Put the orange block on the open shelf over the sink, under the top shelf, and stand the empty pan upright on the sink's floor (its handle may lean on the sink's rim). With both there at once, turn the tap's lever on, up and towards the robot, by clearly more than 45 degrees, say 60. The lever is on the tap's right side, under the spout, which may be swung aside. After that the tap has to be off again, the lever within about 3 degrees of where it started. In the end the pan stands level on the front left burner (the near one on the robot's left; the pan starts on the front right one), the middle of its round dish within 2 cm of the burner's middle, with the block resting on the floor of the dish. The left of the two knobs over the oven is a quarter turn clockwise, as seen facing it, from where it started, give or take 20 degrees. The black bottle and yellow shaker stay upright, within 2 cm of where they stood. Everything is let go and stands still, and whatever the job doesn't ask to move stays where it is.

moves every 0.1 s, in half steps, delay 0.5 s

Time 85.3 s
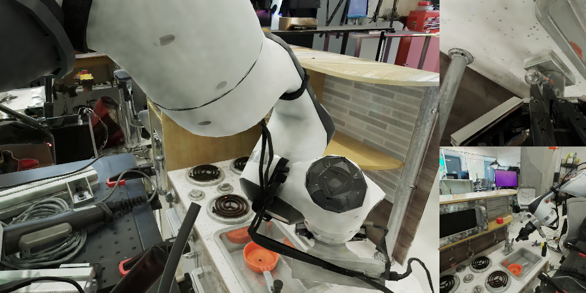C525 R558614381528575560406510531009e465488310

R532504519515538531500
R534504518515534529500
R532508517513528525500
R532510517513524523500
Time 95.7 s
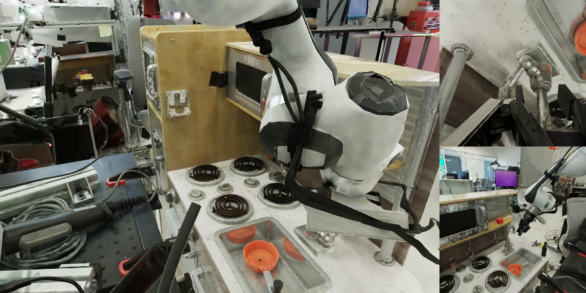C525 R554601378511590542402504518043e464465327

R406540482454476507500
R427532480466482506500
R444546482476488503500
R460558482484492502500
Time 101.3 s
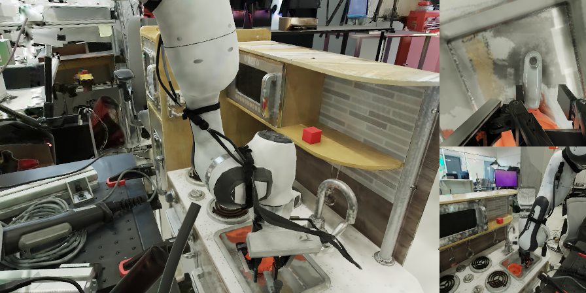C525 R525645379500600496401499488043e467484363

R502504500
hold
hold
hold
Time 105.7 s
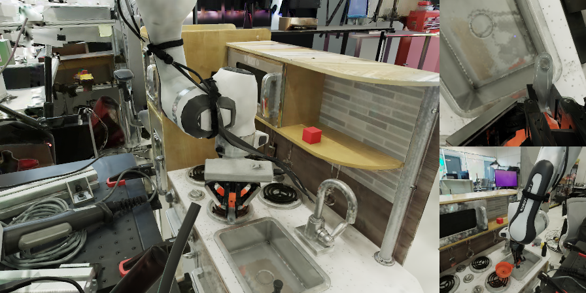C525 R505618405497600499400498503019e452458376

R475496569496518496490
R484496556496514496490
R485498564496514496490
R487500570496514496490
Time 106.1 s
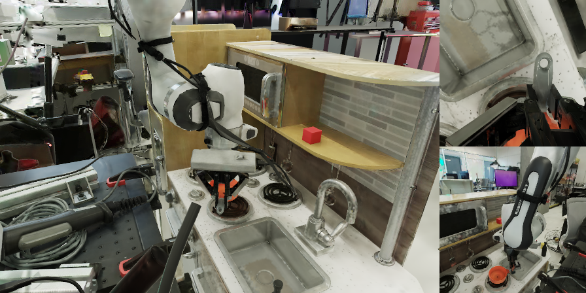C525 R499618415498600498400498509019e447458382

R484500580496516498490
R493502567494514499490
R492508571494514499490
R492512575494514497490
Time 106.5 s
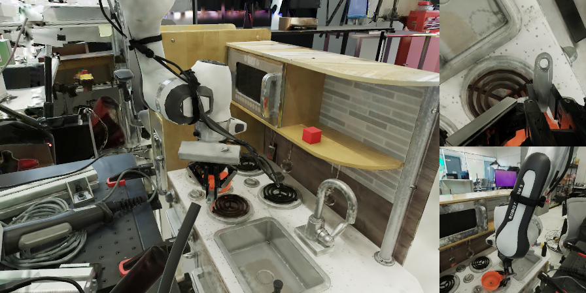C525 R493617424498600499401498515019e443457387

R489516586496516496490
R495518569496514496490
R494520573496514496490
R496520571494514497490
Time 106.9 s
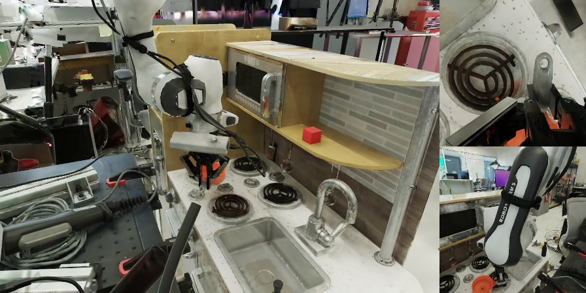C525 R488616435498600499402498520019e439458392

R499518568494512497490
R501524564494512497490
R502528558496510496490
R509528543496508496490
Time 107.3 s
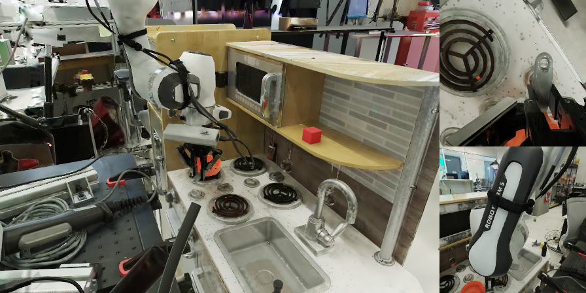C525 R483615445498600499403498526019e435459396

R511534531496506496490
R514536523494506497490
R516536520494506497490
R516534518496504496490
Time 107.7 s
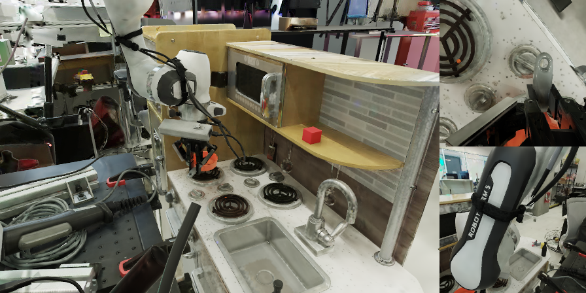C525 R480616455497600499405498530019e432462400

R514532519496504496490
R514532517496502496490
R514534517496502496490
R514532517
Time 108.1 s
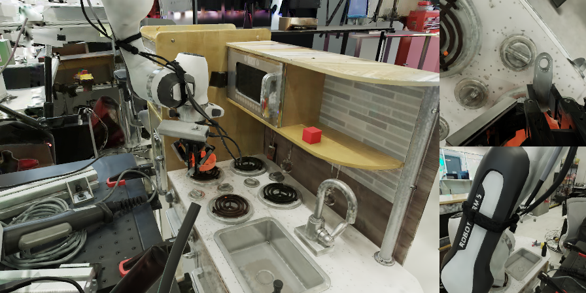C525 R479619457497600499405498532019e431465402

R514528515496504496490
R514522515496504496490
R513518513
R513514513
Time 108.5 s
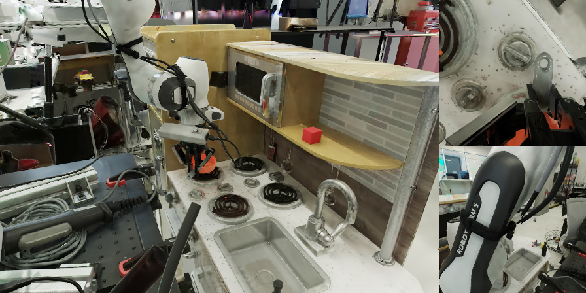C525 R479621458497600498405498532019e432467403

R513514511
R513514511
R511514509
R509510507
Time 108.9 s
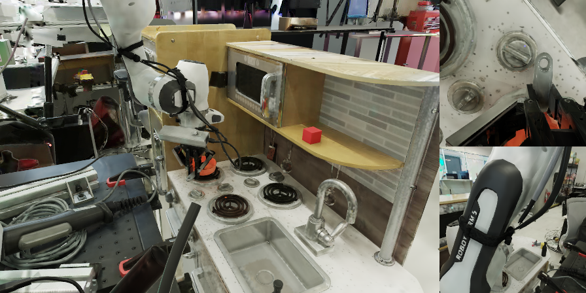C525 R479623458497600498405498532019e432469403

R506506503
R504502500
hold
hold
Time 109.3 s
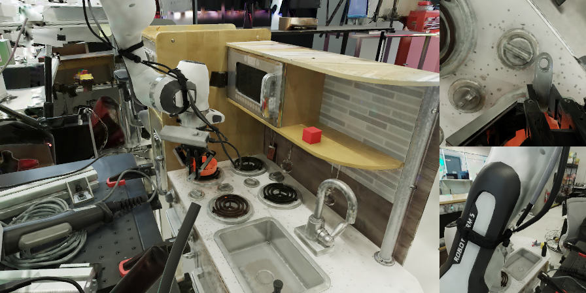C525 R480624459498600497406499533019e431470404

hold
hold
hold
hold
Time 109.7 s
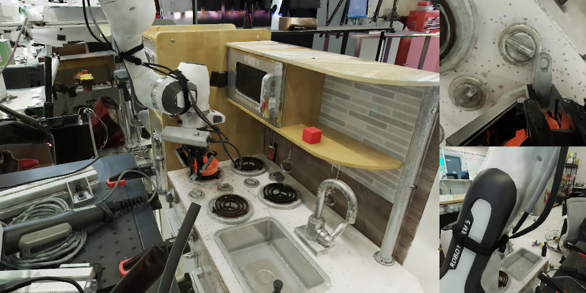C525 R481625460499600496406500533019e431472405

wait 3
R500500496500500500520
R498500498500500500520
R498500498500498500520
R498498500502498500513
R498494504
R498492504
R498492504
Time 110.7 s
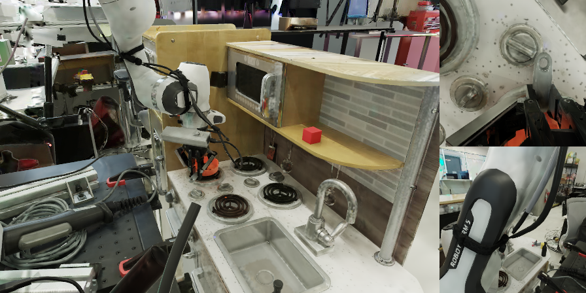C525 R481625460499600496406500534026e431472405

R498494504
R498494504
R496494502
R496494500
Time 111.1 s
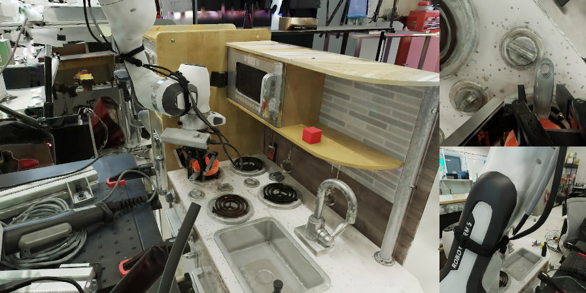C525 R481626459499600496406500534039e431473405

R496496498
R498476498
R500458498
R505432487502504500514
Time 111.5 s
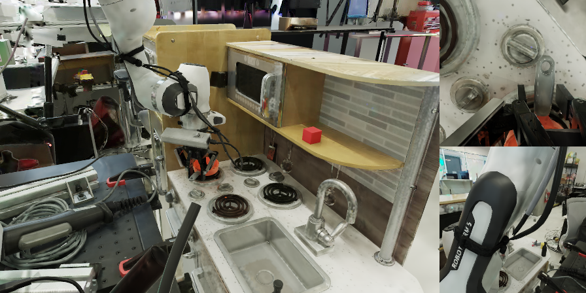C525 R481625460499600497406500533039e431472405

R508412477504508498514
R520404444511518493512
R531402414517528488500
R538404385523538486500
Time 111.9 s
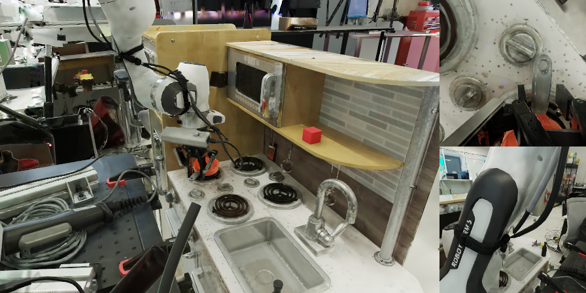C525 R481623460499600497406500533039e431470404

R538406371526542483500
R536406369528544483500
R536404371530544483500
R545400378528542483500
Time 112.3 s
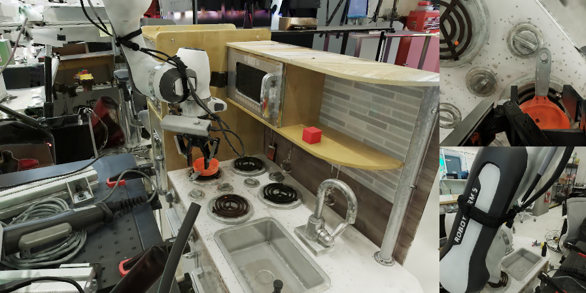C525 R485611457503600503408502538053e431460399

R556398383528542483500
R573400394524540483500
R586402402522540482500
R602408417520538482500
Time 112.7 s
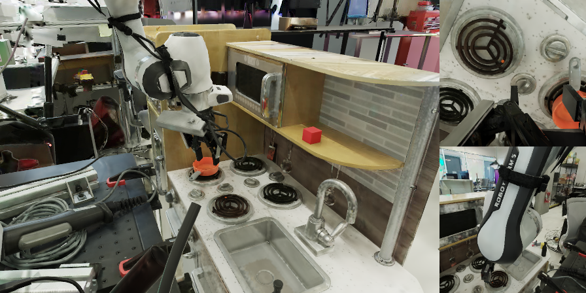C525 R494597436517597517420503560053e434445384

R609412430518536482500
R601426449515532486500
R590438462513528489500
R580448477513526493500
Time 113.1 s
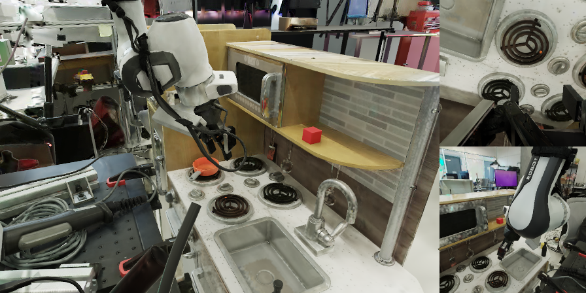C525 R504584422529592524432502573053e437438370

R565462491512522495500
R560468496512520495500
R556474496510518497500
R552478496510516497500
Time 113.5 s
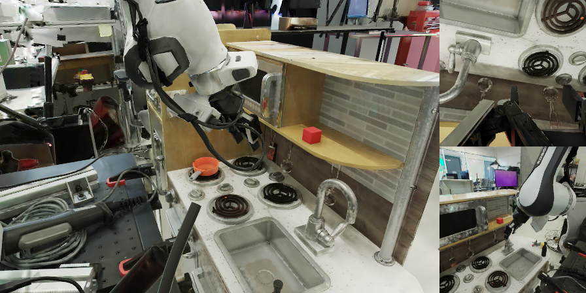C525 R519572410542587525444503582053e438433360

R550482497508516497500
R544484497508514499500
R538488502506512499500
R536490500506512499500
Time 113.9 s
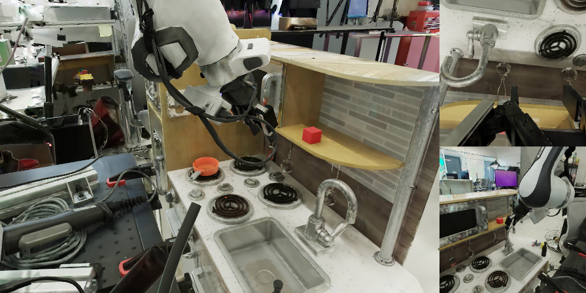C525 R527566407547584525450503586053e437432358

R534490500506512499500
R534490498506512499500
R536490496506512499500
R532492499506510499500
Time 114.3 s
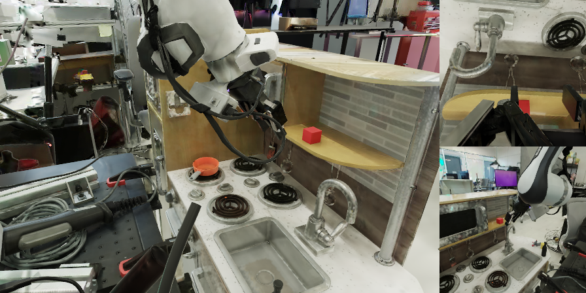C525 R531563405550583525453502588053e437432357

R528496499504510502500
R524498501504508502500
R521500504504508502500
R519500506504506502500
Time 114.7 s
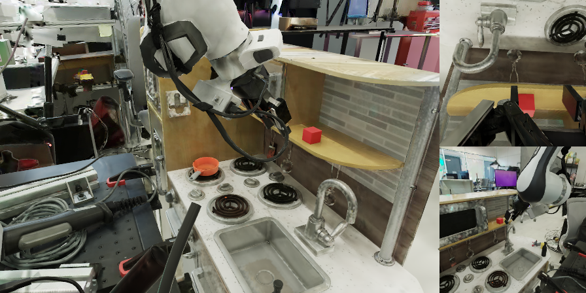C525 R533562405551582524455502589053e437432357

R519500506504506502500
R517502504504506502500
R513506505
R506510503
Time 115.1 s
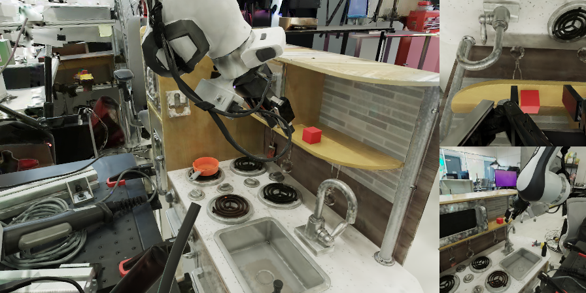C525 R534561404552582524456502590053e437432356

R502512504
R500510504
R500506504
hold
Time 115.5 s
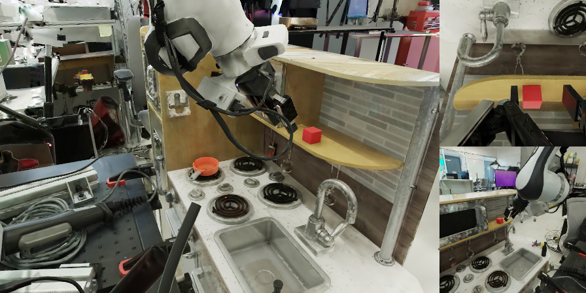C525 R536560404553581524458500591053e438432356

hold
hold
R498496498
R498498498
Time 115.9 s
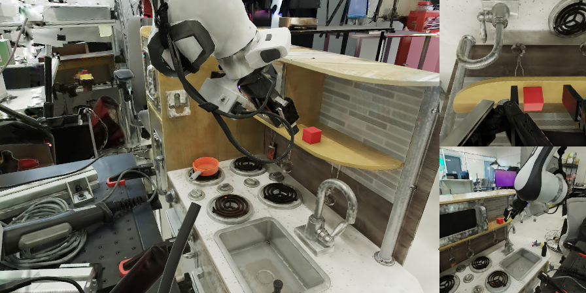C525 R536562404552582524459500591053e438433357

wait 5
R515504504500498500500
R532510513
R551518523500494500500
R564526529498494500500
R565532529498492500500
R555530524498492498500
R549530521498492498500
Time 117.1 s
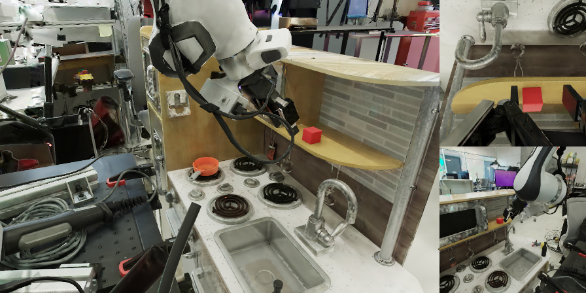C525 R537562405552582524458499591053e439434357

R542528516498492498500
R538524514498494498500
R536522514498494496500
R527518511496494496500
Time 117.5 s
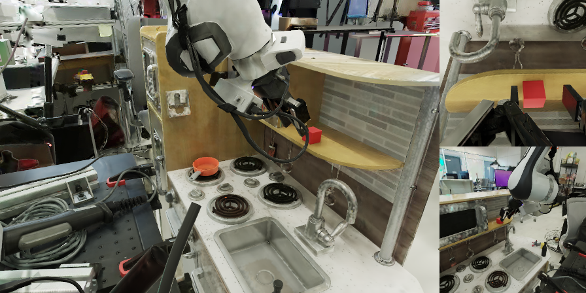C525 R544563408551582526458498591053e442437359

R525520511496494496500
R523520512496494498500
R525520509498494498500
R525520507498494498500
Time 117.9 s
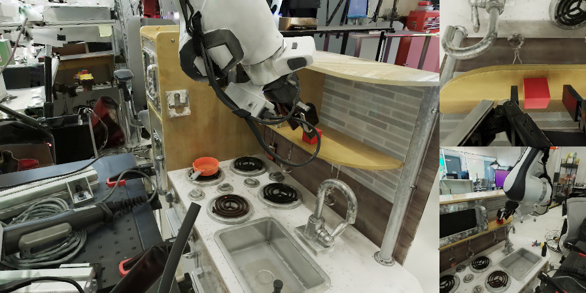C525 R549566410551582526457498590053e445440360

R521518506498494498500
R516516502498494498500
R512514501498494498500
R510512501498494498500
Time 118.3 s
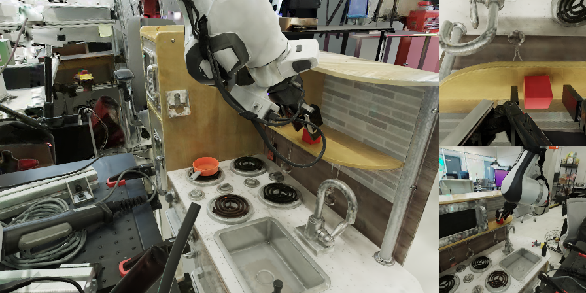C525 R551567412551582526456498590053e447442362

R510510499498494498500
R510510499498494498500
R508510499
R506508499
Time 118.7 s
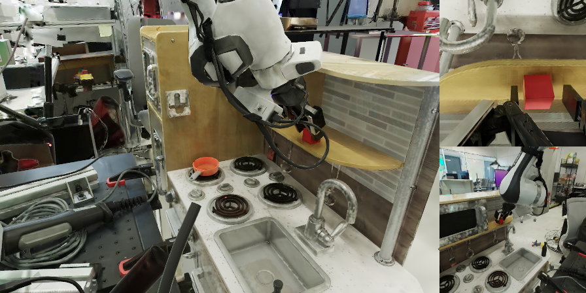C525 R552568412551582526456498590053e448443362

R502504504
R501500506
R499496506
R498496504
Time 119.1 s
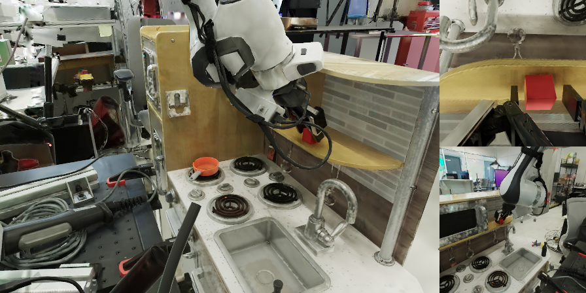C525 R553569412551582526455499589053e448444362

hold
hold
R500498496
R500498496
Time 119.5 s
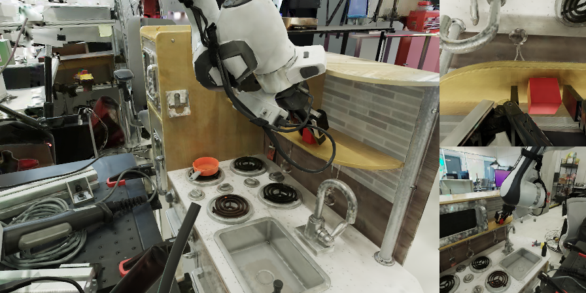C525 R554569412551582527454500589053e449445361

hold
hold
hold
hold
R498498500500500500460
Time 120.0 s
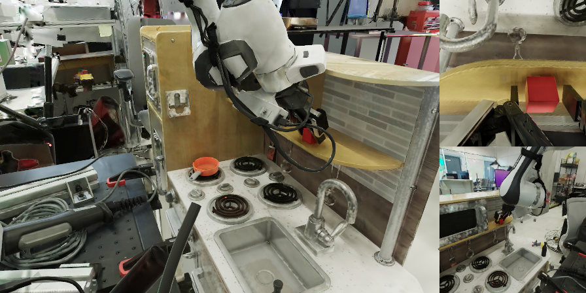C525 R554569412551582527454499589053e449445361

R498498500500500500460
R498498498500502500460
R498498498500502500460
R498498498500502500469
R498498498500502500471
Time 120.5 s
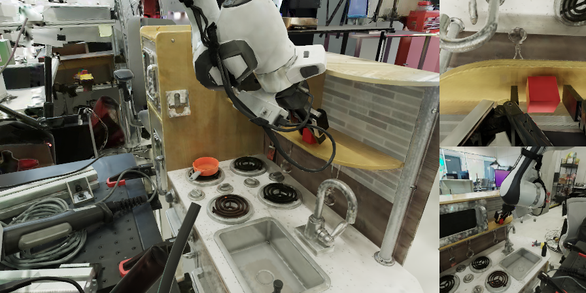C525 R554569412551582527454499589050e449445361

R498498498500502500471
R498498498500502500471
hold
hold
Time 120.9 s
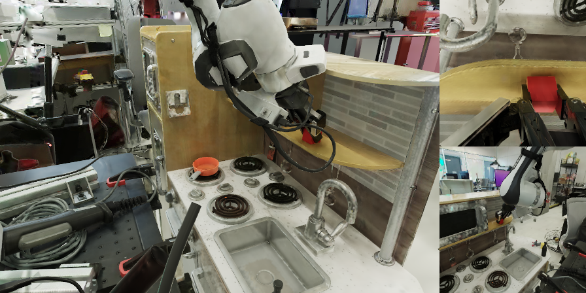C525 R554569412551582527454499589030e449445361

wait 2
R487486495
R479474490
R452474483
R427476476
R405488478500498502490
R393496481
R406500484500496502490
